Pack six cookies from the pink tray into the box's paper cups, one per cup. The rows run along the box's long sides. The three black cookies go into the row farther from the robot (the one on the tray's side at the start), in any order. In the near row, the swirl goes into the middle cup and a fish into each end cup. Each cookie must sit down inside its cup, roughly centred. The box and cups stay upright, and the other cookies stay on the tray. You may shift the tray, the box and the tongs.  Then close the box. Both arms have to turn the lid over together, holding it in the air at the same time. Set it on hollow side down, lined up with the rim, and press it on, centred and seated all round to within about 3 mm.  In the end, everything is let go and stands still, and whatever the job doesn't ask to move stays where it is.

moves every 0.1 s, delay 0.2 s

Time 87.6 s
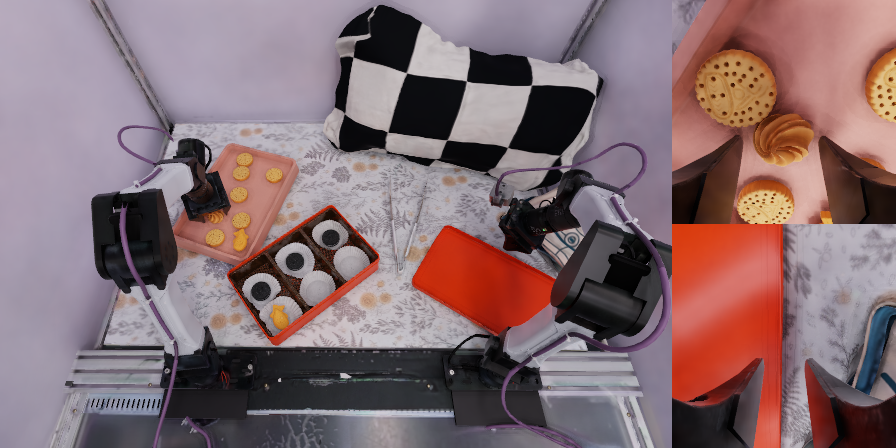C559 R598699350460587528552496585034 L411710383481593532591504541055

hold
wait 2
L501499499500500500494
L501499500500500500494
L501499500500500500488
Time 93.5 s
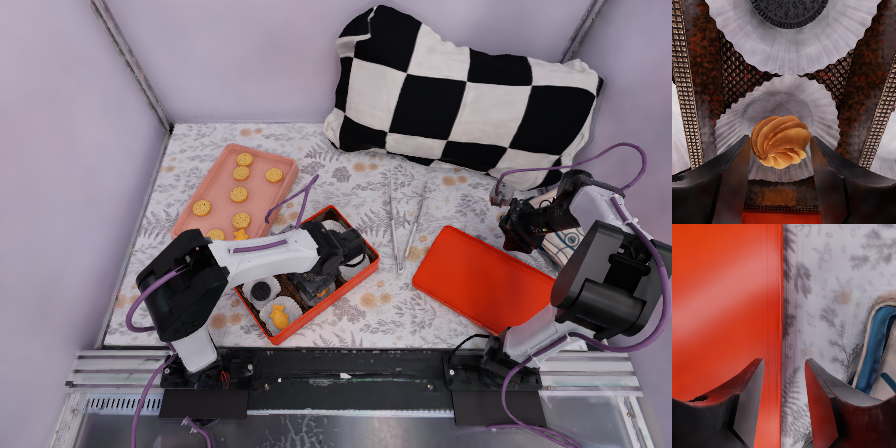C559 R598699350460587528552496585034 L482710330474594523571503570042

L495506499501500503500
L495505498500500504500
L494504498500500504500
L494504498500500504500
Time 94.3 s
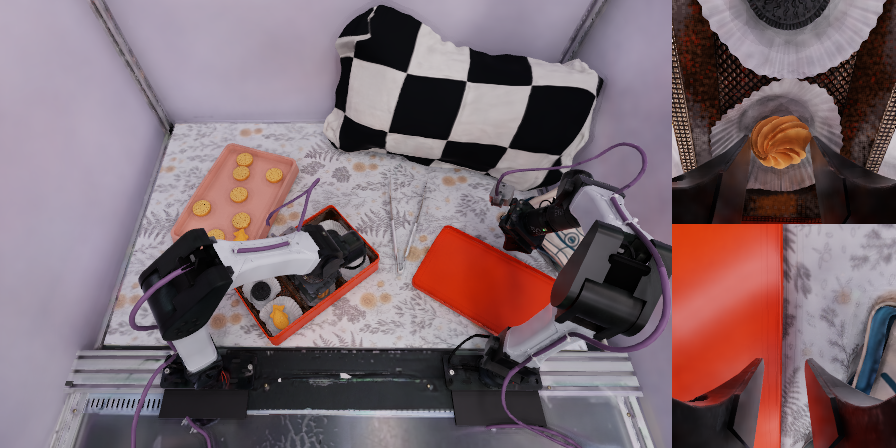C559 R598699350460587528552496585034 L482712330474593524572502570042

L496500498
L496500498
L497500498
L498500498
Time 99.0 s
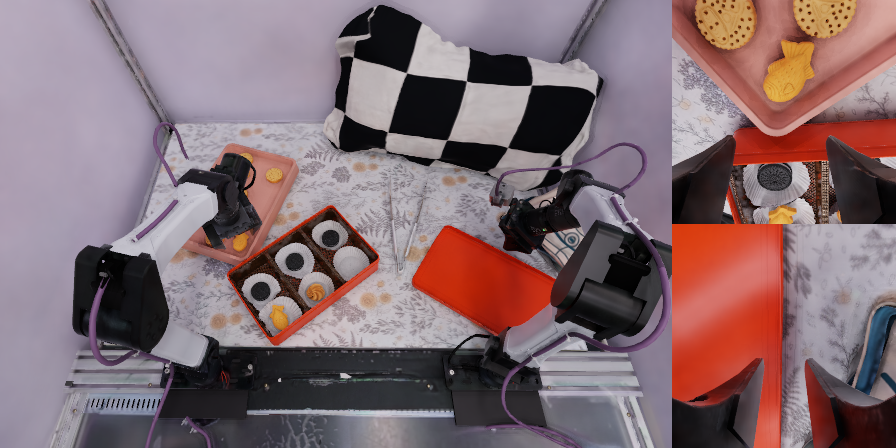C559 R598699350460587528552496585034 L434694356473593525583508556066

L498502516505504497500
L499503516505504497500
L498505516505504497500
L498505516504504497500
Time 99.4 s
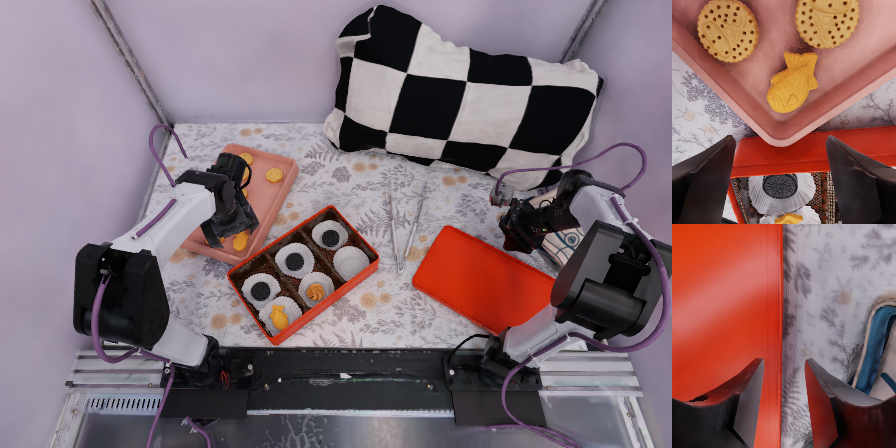C559 R598699350460587528552496585034 L432695357474593526584508554066

L499503515505503497500
L501501515505503497500
L502499514505503496500
L502498513505502496500
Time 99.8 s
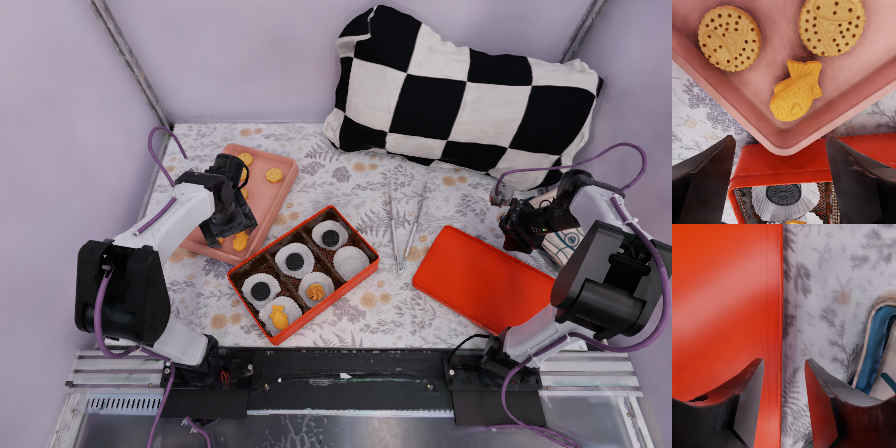C559 R598699350460587528552496585034 L431697358474593526584509553066

L502498513505502497500
L502498513505502497500
L502498511505502497500
L502499508503501498500
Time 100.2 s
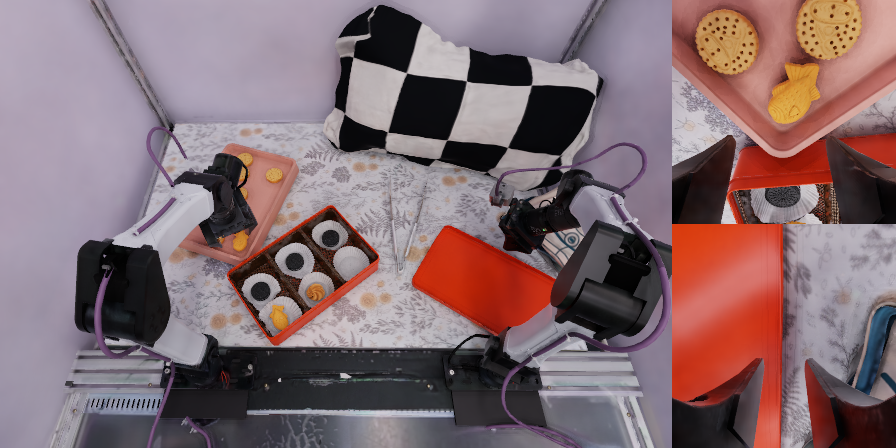C559 R598699350460587528552496585034 L431697359476593527585507552066

L501499505
L501500502
hold
hold
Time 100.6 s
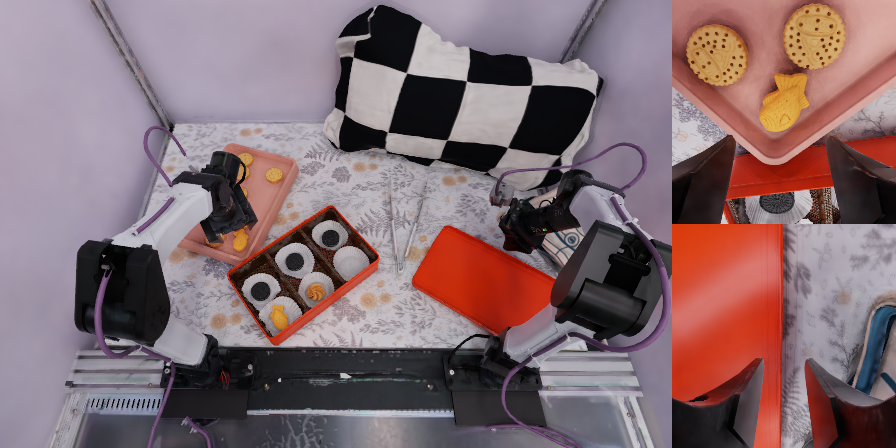C559 R598699350460587528552496585034 L432697361478593530586504551066

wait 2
L499502501500496500494
L498504502500493500494
L498509503500489500491
L497513505501485500495
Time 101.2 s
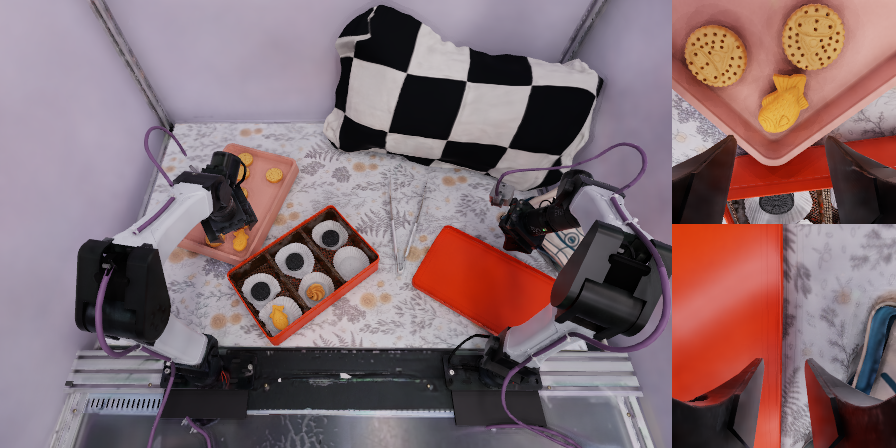C559 R598699350460587528552496585034 L432698361478593530585504552061

L497516505502487501500
L497517504502490501500
L497513501502493501500
L498511501502495501500
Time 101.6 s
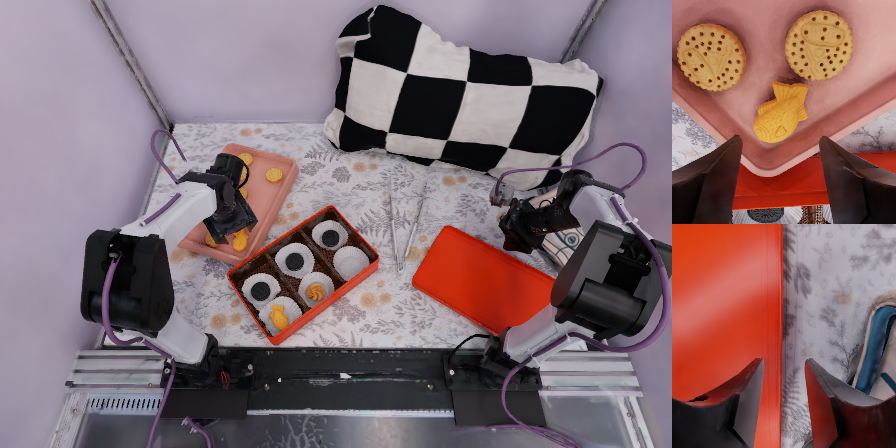C559 R598699350460587528552496585034 L432702362476593527581504559056

L498509502502496501500
L498510502502497501500
L497511501501497502500
L497508500501497502500
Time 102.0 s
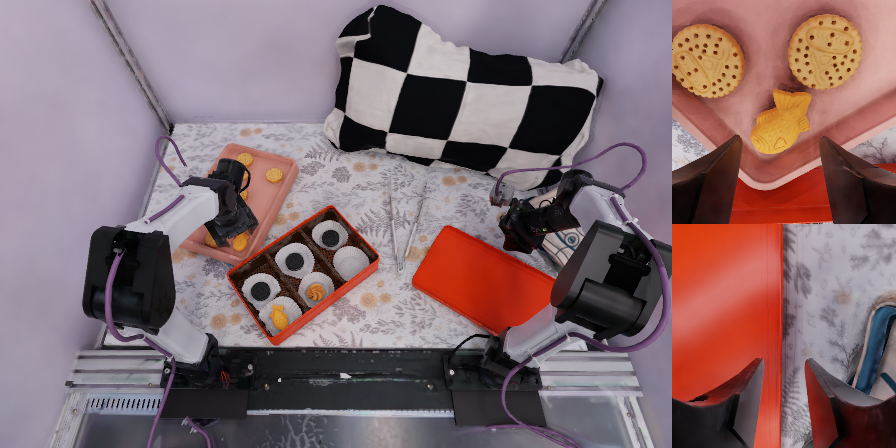C559 R598699350460587528552496585034 L432705362476593527580503560056

L497508500501497502500
L498508500501497501500
L498507500501497501500
L498505500501497501500
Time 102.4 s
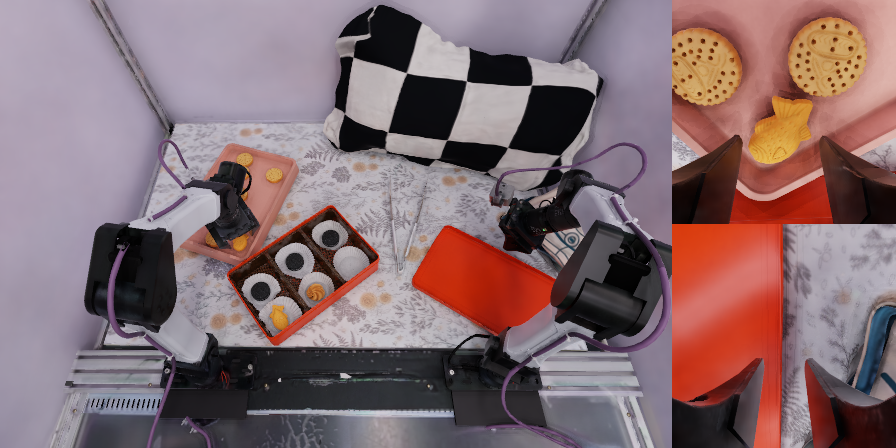C559 R598699350460587528552496585034 L431707362476593527580503560056

L498503500501497501500
L498502499501497501500
L498502499500497501500
L498502498500497501500
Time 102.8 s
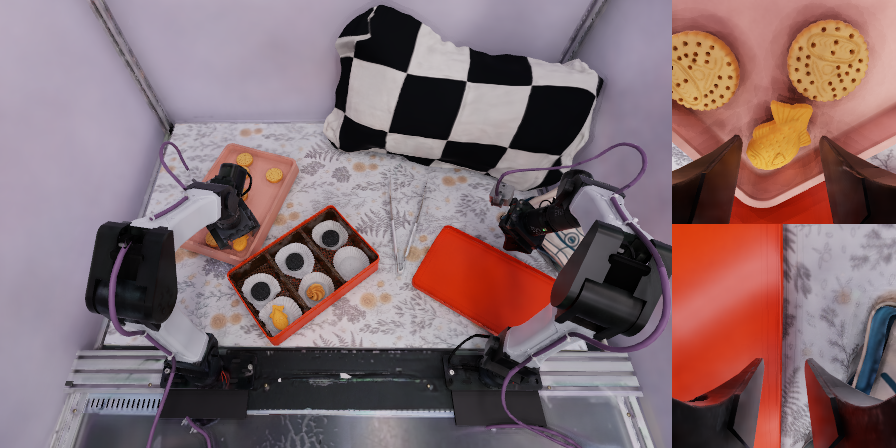C559 R598699350460587528552496585034 L432708363476593528580503560056

L498501498
L498501499
hold
hold
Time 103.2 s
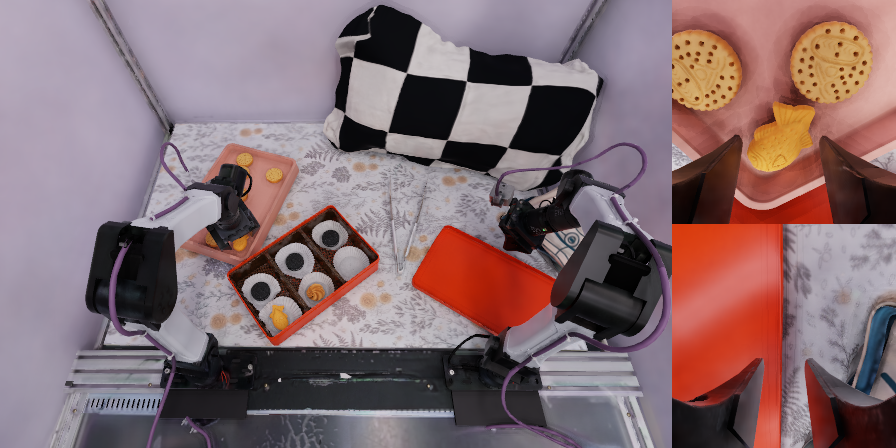C559 R598699350460587528552496585034 L431709362475593527578503562056

hold
hold
hold
L501499500500501500494
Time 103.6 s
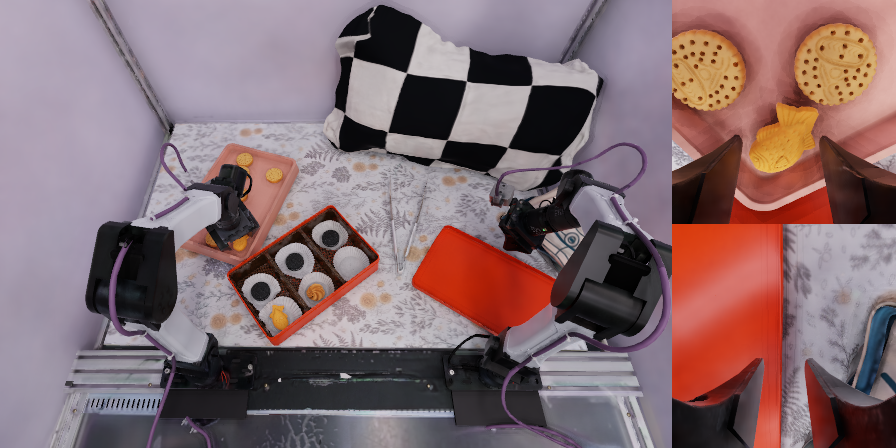C559 R598699350460587528552496585034 L431709362474593527578503563056

L501499500500501500494
L501499500500501500488
L500499500500500500488
L500499500500500500488
L500499500500500500488
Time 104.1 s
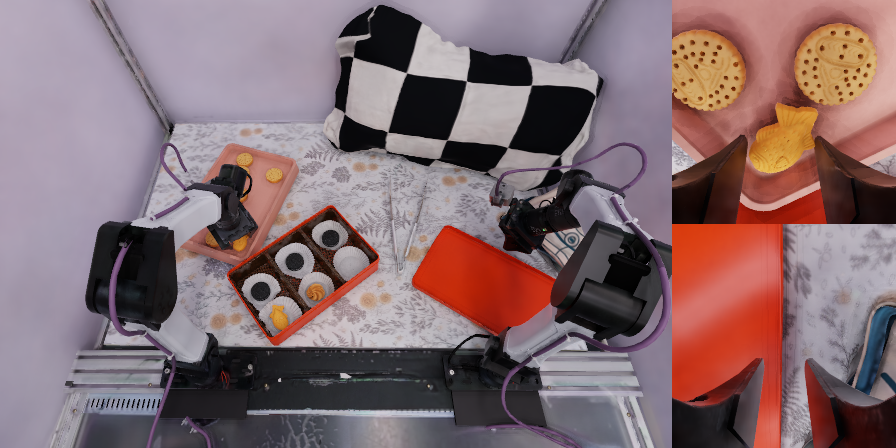C559 R598699350460587528552496585034 L431709362474593527578503563047

L500499500500500500494
L500499500500500500494
L500495500500500500494
L500491500500500500504
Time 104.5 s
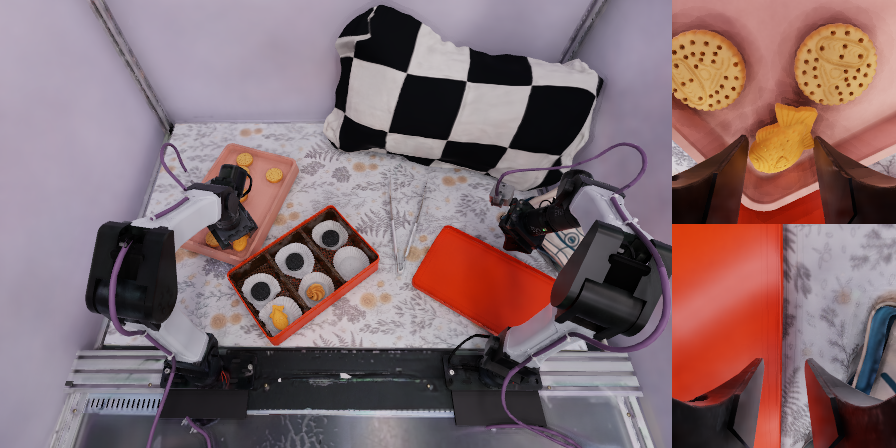C559 R598699350460587528552496585034 L431709362474593527578503563047

L503476499
L506462499
L520450498
L533444494
L543456488
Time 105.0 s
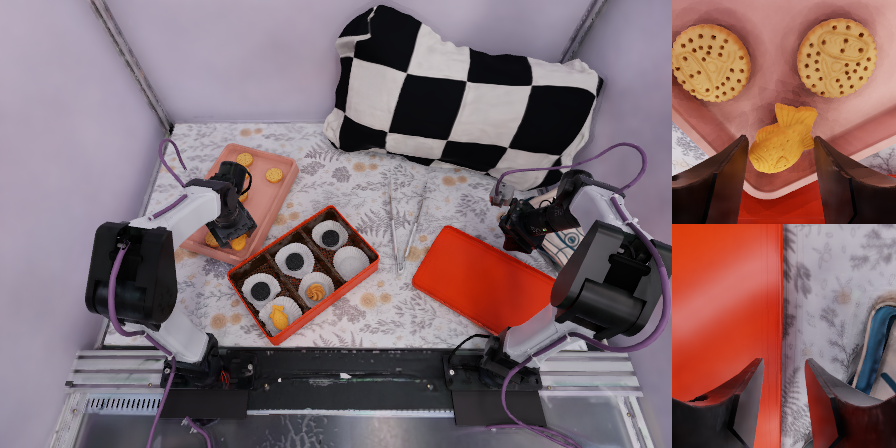C559 R598699350460587528552496585034 L432703362474593526578504563047

L544470482
L541482480498497500500
L526487485498496500500
L528490488499495500500
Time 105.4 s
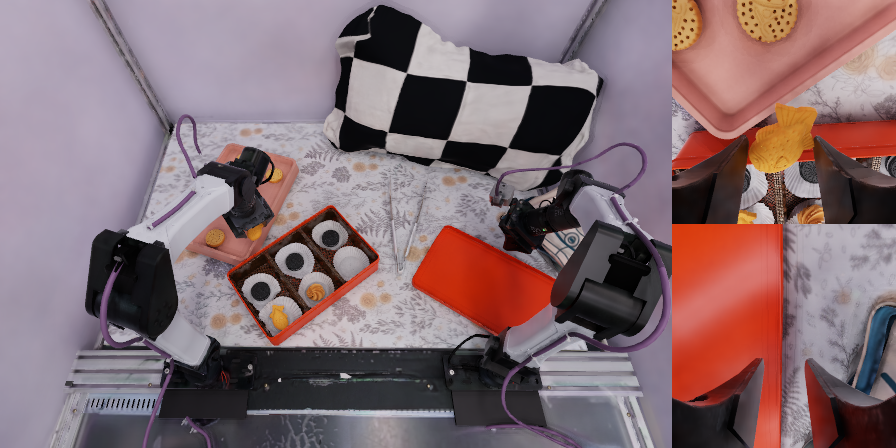C559 R598699350460587528552496585034 L447693360476593529580503560047

L531493490499495501500
L539495489499496501500
L533496490
L531496490500496500500
